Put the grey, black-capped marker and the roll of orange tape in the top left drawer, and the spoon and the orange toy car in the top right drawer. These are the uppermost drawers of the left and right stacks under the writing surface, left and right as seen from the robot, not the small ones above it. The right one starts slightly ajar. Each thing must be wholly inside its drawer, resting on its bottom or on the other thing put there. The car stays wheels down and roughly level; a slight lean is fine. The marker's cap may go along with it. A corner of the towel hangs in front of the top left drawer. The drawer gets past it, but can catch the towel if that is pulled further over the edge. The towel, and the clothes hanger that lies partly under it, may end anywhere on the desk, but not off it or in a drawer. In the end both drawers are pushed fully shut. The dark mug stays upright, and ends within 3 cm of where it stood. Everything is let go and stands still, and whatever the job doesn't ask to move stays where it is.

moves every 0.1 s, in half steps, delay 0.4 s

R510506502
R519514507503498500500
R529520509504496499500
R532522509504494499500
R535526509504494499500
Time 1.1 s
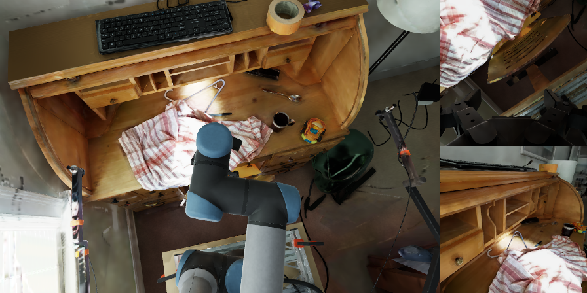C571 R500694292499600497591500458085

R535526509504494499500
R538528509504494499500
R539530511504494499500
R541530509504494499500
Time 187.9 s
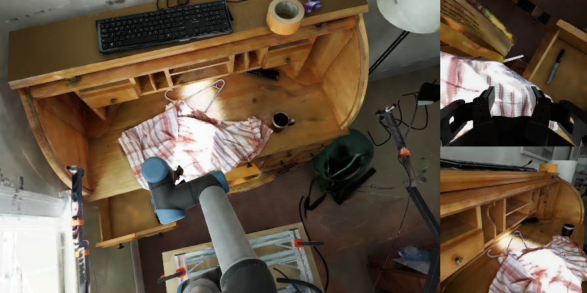C571 R456750296498600505426502433049

R527464527499490499500
R527462527499490499500
R528462529499490499500
R528462529499490499500
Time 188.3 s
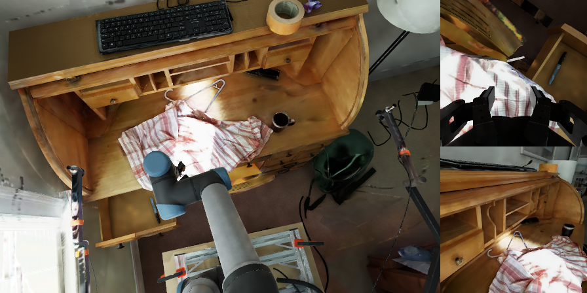C571 R458746299499600504429502430049

R528462529499488499500
R523470523499492499500
R523470523499492499507
R523468523499492499507
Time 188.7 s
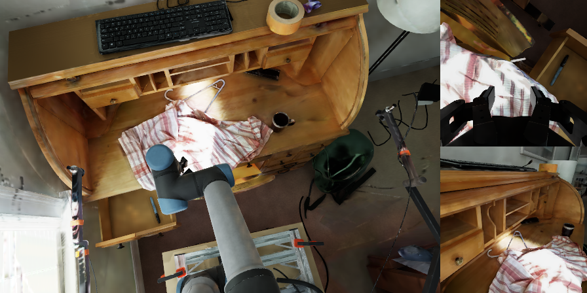C571 R461743302500600503432502427049

R524466524499490499507
R525464526499488499507
R527462527499488499500
R528462529500488497500
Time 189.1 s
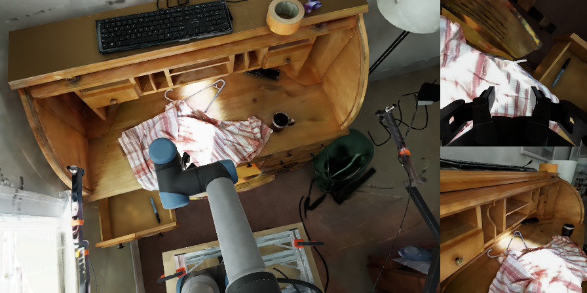C571 R464739304500600502435501424049

R528462529500488497500
R528462529500490497500
R523470523500492500500
R523470523499492499500
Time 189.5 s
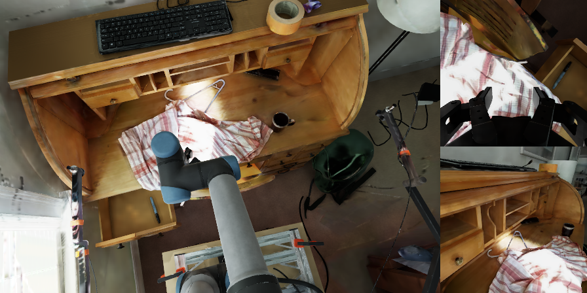C571 R467735307501600500439501421056

R523468523499492499500
R525466526500490497500
R527464527500490497500
R528462529500488497500
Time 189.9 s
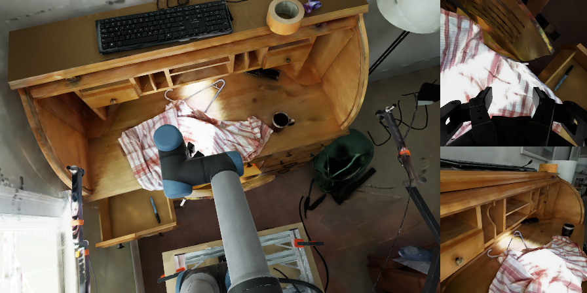C571 R470731310502600500442501418056

R530462527500488497500
R530462527500488497500
R530462527500488497500
R523470523499490499500
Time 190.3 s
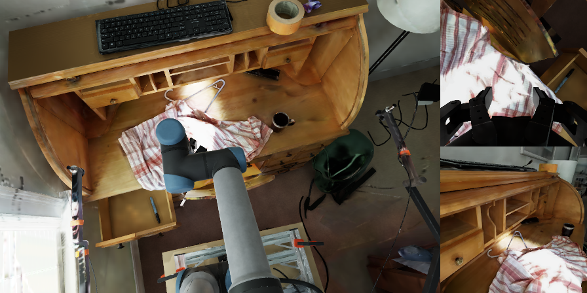C571 R473728312503600499445501417056

R523470523499490499500
R523470523499490499500
R525468526500490497500
R527466527500490497500
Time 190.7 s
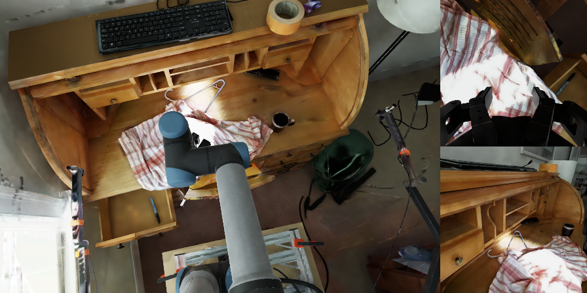C571 R476724316504600499450501414056

R528466529500490497500
R530466527500488497500
R530466527500488497500
R530466527500488497500
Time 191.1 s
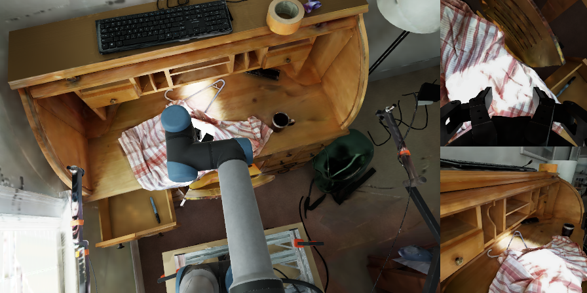C571 R479720318505600498453501412056

R523474523499490499500
R523474523499490499500
R524474524499490499500
R525472526500490497500
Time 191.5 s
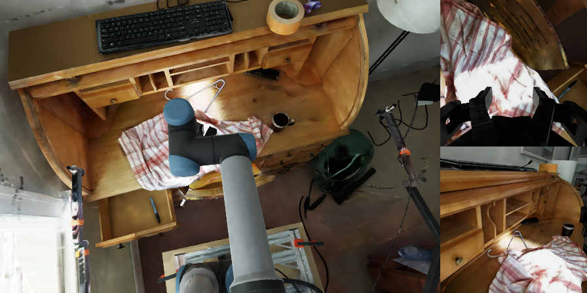C571 R482716321506600499458501409056

R527470527500490497500
R530468527499488496500
R531468529499488496500
R531468529499488496500
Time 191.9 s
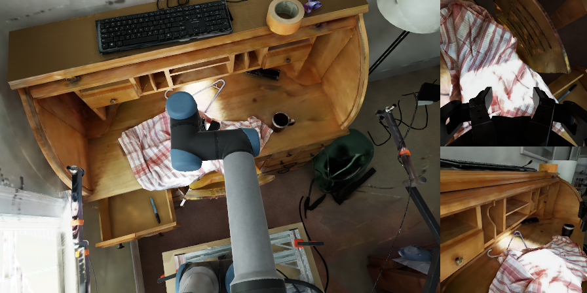C571 R485713324507600498462501408056

R531468529500488497500
R523474523500490497500
R523474523500490497500
R524474524500490497500
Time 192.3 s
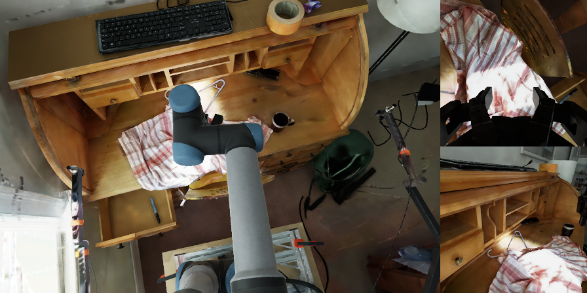C571 R488710327508600498466501406056

R525472526500490497500
R528470529500488497500
R528468529500488497500
R531468529500488497500
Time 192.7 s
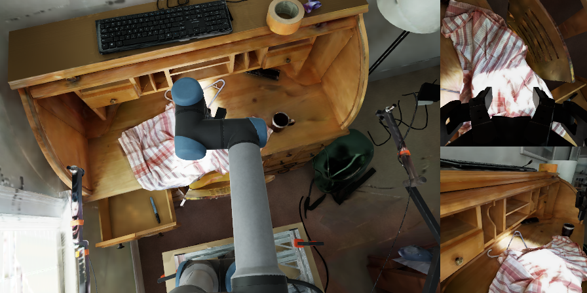C571 R491706330510600499470502405056

R531468529500488497500
R531468529500488497500
R524476524500490497500
R523474523500490497500
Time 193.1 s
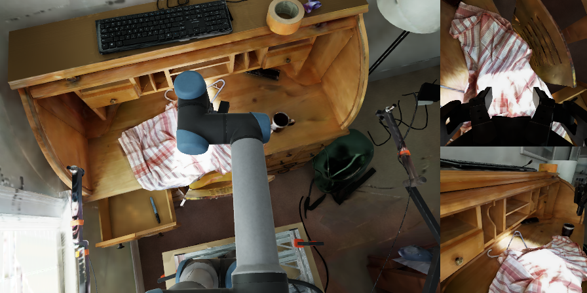C571 R494703333511599499475502403056

R524474524500490497500
R525472526500490497500
R528470526499488496500
R530468527499488496500
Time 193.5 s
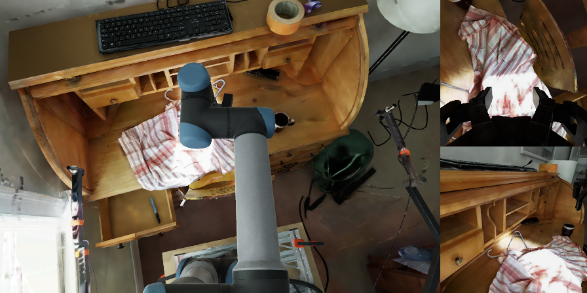C571 R497700336512599500479502402056

R531468529499488496500
R531468529500488497500
R531468529500488497500
R524476524500490497500
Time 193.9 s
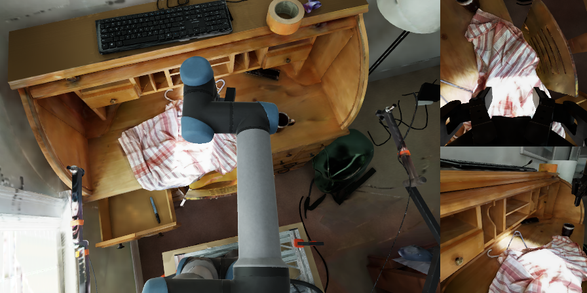C571 R500696339513599500484502401056

R524476524500490497500
R524474524500490497500
R525472526500488497500
R528470526500488497500
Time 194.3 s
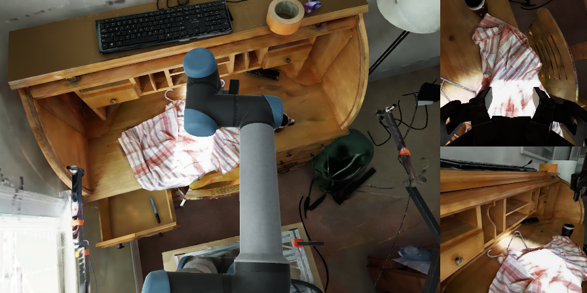C571 R503692342514599501489502401056

R530468527500488497500
R531468529500488497500
R531468529500488497500
R531468529500488497500
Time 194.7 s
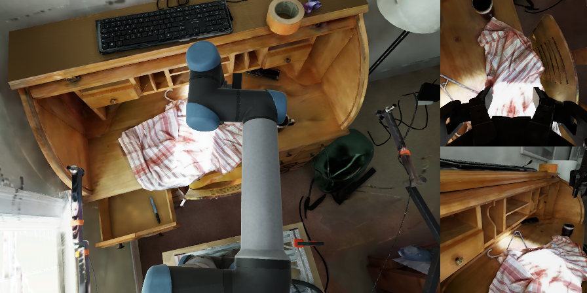C571 R506689344515599501493503400056

R524476524500490497500
R524476524500490497500
R524476524500490497500
R525472526502488496500
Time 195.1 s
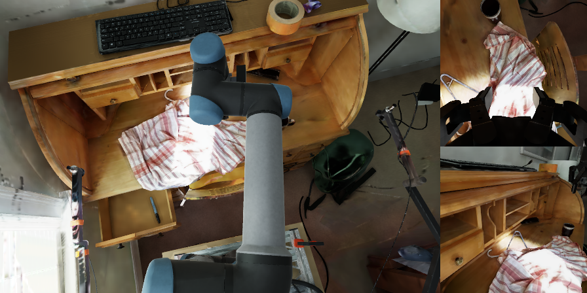C571 R509686348516599502498503400056

R530470527502488496500
R531470529500488494500
R531470529499488496500
R531470529499488496500
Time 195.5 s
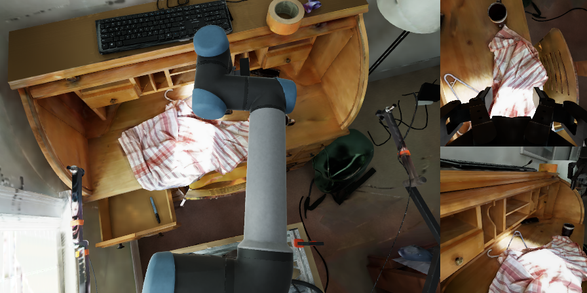C571 R512683350517598503502503400056

R531470529500488497500
R524476524500490497500
R524476524500490497500
R525476526500490497500
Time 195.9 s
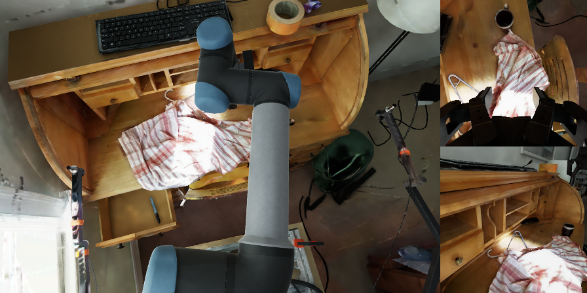C571 R515679354519598504508503400056

R527476527500488497500
R529474530500488497500
R531474532502486496500
R532472530502486496500
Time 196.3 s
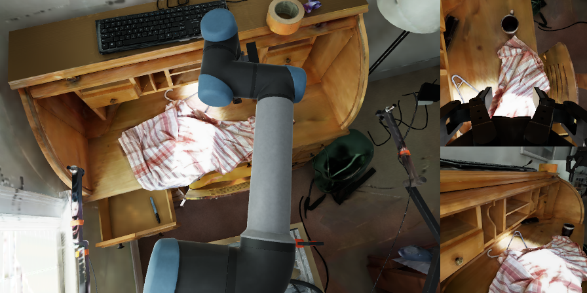C571 R518676356520598505513503401056

R534472532502486496500
R532472530502486496500
R532474533500486497500
R532474533500486497500
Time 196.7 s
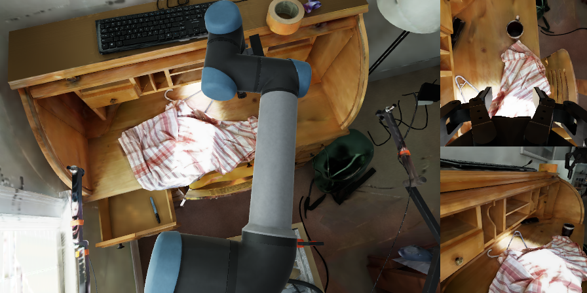C571 R521673359521598506517503401056

R532476533502486496500
R532476533502486496500
R532476533502486496500
R533476534502486496500
